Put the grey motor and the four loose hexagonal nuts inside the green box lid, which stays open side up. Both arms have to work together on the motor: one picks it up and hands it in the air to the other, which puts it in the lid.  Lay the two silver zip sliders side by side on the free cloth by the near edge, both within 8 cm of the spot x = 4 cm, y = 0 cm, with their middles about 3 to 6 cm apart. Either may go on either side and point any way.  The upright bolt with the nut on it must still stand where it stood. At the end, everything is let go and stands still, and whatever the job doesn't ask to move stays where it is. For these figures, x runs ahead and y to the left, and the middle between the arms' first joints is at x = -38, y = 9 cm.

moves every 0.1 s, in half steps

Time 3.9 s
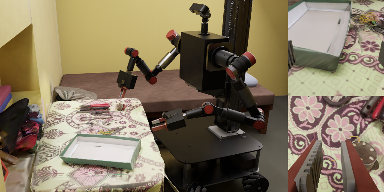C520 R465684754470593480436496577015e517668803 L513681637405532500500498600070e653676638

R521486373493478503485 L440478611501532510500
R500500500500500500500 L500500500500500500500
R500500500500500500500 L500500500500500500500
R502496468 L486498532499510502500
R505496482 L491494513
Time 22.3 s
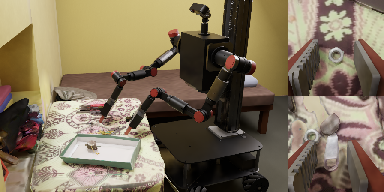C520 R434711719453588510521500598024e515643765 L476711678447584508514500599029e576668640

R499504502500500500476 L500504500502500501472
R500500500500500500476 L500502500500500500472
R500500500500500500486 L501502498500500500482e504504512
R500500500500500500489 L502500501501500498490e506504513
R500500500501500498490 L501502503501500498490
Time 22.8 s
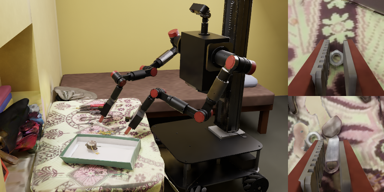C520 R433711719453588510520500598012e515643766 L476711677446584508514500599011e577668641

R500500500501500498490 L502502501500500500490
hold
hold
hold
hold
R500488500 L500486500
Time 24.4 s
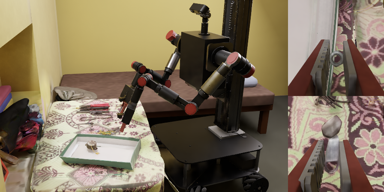C520 R469697720457588478455500589012e541669780 L471692642464593504510500600011e561652629

R600514503498450499490e559538545 L485514406500496486490
R569540504498468499490e552528541 L488536445498498492490
R537564502500482500490 L495560478
R516554501501492498490 L501564496
R504538501 L502564501
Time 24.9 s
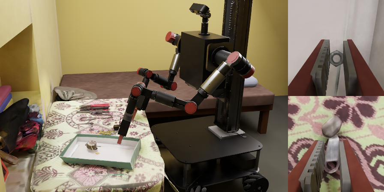C520 R482708721464588469436501577012e551676790 L469702632469595503508500600011e560649624

R500522500 L501550503
R498512499 L501536503
R500506500500500500514 L502520504501500498514
R500500500500500500513 L502506504501500498512
R500500500500500500508 L501502503500500500507
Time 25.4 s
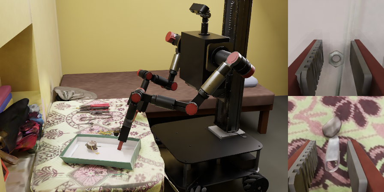C520 R482711721464588469436501577024e552676791 L469711632470595503508500600022e561651625

hold
hold
hold
hold
hold
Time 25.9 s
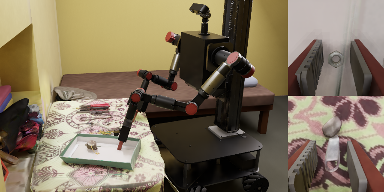C520 R482711721464588469436501577024e552676791 L469711632470595502508500600022e561651625

hold
R500484500 L501484498
R500468500 L501468498
R486442496499498502500 L499438502
R475420491 L499410502
R438442478498494503505 L496426528502504504500
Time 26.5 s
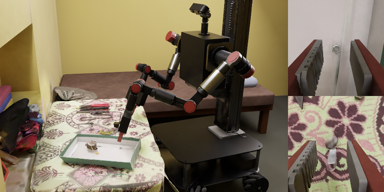C520 R480700720464588469435501576024e546674786 L470698632470595502509500600022e559648625

R401470464494488506505 L492450557502508508500
R385488461494488506506 L485478593504514512505
R378494456494488506505 L483502618505516515505
R377496458494488506507 L484508628505516515506
R375494457494488506505 L485510629505518515500
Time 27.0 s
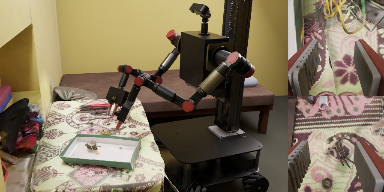C520 R447696708464584459426501567037e523662782 L465693661459591511522498597030e559651636

R377490458496488507506 L484506628505518515506
R380496460494488506500 L484506628505516515500
R399508475495492504500 L481504628506516516505
R421522494498494503500 L484506631506518516500
R451528506 L484506628505516515506e506498561
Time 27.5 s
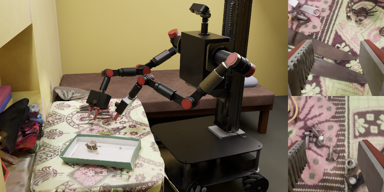C520 R422699701465581453420500560041e504645779 L461694692449583522537498593037e560653649

R476534515 L485506626505516515500e503492562
R487524513 L487516604504514512500
R495512508 L488524581502512511500
R499504502 L494536542501506506500
L498540511
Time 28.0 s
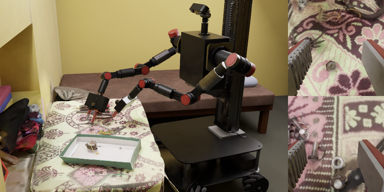C520 R418704703465581452420500560041e502644781 L457699717444577531547499588042e561651660

L498528499
L500514500
L500506500e497500491
Le495498490
hold
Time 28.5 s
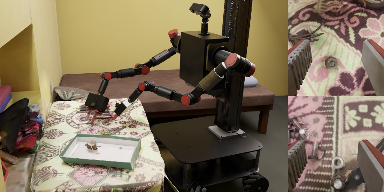C520 R418704703465581452420500560041e503644781 L458704717444577530547500588042e561652659

hold
hold
R499510504500506500480 L499508494500498500485
R499518509500512500480 L499518487499494502485
R499524509500510500488 L500524488499494502493
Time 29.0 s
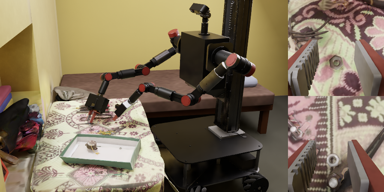C520 R418706705462580454423501564024e503645781 L457706715443577528545500590029e562653659

R498526506500508500500 L501526491500496500500
R499522504500506500500 L499522494
R501520503 L499520497
R500516500 L501514498
R500510500 L500510500
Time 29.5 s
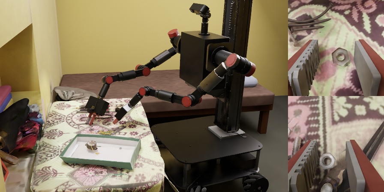C520 R417710705460580455426500567022e504646781 L457711714442577528544500590029e563654659

R502506501500502500478 L500504500500498500471
R502506501500502500478 L500500500500498500471
R500502500500500500488 L500502500500500500481
R502500501500500500489 L500502500500500500488
R502500501500500500489 L501502498500500500488
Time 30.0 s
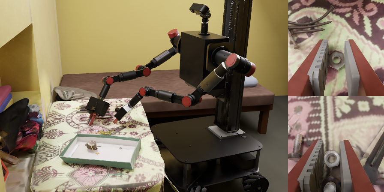C520 R417711705459580455426500567012e505647781 L456711714441576528543500591013e563654659

L501500498500500500488
hold
L500486500
L500470500
L499436497
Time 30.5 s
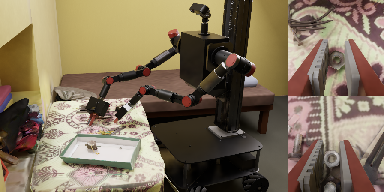C520 R417711705459580455426500567012e505647781 L457709714442577527542500591013e563654659

L500410493
R500488500 L504420457497496493490
R500474500 L504432424497490491490
R507448497 L506462396497486486490
R514426493 L507490376496486483490
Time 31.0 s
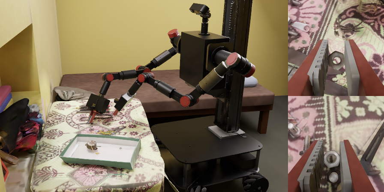C520 R419704705460580456426501567012e506648781 L459691696447582521535498594013e559651651

R547446476500498500490 L507498371495486485490
R577466462500496500490 L507498371495484485490
R600488453500494500490 L506498373494484484490
R607502450 L507500371494484484490
R610502445498496499490e574530467 L506496373495484485490
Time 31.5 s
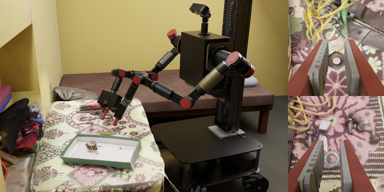C520 R438697695461580455424500566012e517655777 L461691665457590511522498597013e557648638

R610506445499494497490e573524469 L507498371496484483490
R611502443500494500490 L508500378495486485490
R609502447500494500490 L505502389496486488490
R605506449 L503532426498490492490
R598508452500496500490 L501558462498496496490
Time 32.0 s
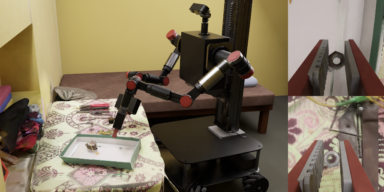C520 R467698681463580453422500562012e535660770 L463694635469595503509500600013e554642627

R570536467 L499564487
R538560482 L499562497
R516552494 L500550500
R504536498 L500538500
R500522500 L500520500500500500514
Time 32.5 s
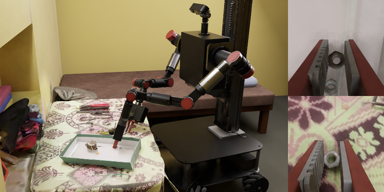C520 R477709676464580452421500561012e543663769 L463710633470595503509500600015e556645627

R500510500 L498502499500500500510
R500504500500500500514 L500500500500500500505
R500502500500500500513
R500500500500500500508
hold
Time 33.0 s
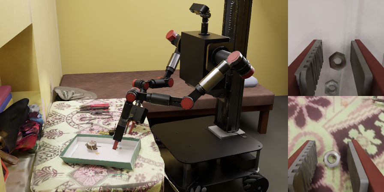C520 R477711676464580453421500561025e543663770 L463711633470595503509500600023e556645627

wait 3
R500484500 L500486500
R500472500 L500472500
R492448505 L500448500
R486428510501504498500 L500424500
R456444531504512493500 L507430519500504500500
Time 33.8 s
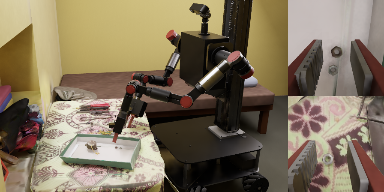C520 R475700678464582454422501562025e540660768 L463698634470595503510500599023e555643627

R430466552508520488500 L511444538502506501500
R412482565510526488509 L521474571501510503507
R406494570513526487509 L529502595501516503507
R404496574513526487508 L534514608501518503510
R403496573511528486505 L537516612501518503506
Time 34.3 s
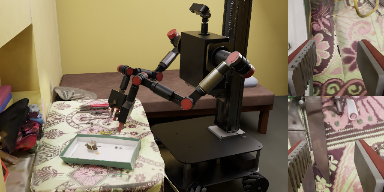C520 R452697696467590472439502579037e522650767 L470694656468595507522500597035e557648634

R405498572511528486506 L533516610502518501508
R405496572511526486505 L533514607500518500506
R425516561508518491500 L527526580499514502505
R442532548505510496500 L517540554501508503500
R467536533502506497500 L508540524
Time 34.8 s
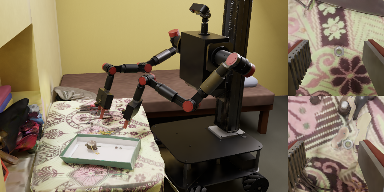C520 R432702712472595486454500589042e506638770 L477701678468594512534500594043e561654643

R484530521 L504536505
R492518512 L501524498
R496510507 L498512499
R497504501 L498504499
R500502500
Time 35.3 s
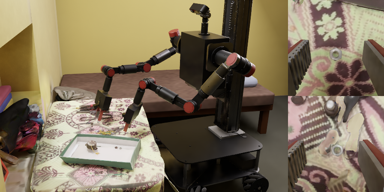C520 R430705714472595486455500589042e505638772 L477705678468594512534500594043e563656643

hold
hold
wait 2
R498506503500500500484 L503508499501500498484
R494514506502500501484 L503514495501502498484
R494518506502498501491 L503518495498502499491
